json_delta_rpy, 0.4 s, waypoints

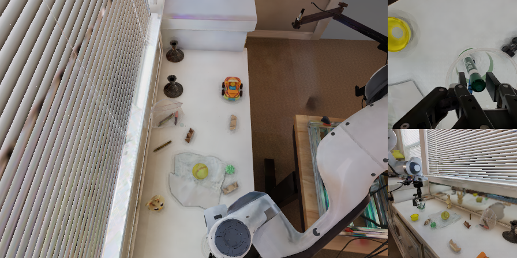R 505 329 116, 0 0 -100, 40 92 0, 32. Camera 580 365 989, 4 -45 -89, -100 -9 0

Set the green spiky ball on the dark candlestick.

{"arm": {"position": {"x": -2.2, "y": -4.2, "z": 28.5}, "rotation": {"roll": -0.2, "pitch": -0.1, "yaw": 0.3}, "grip": 0.37}}
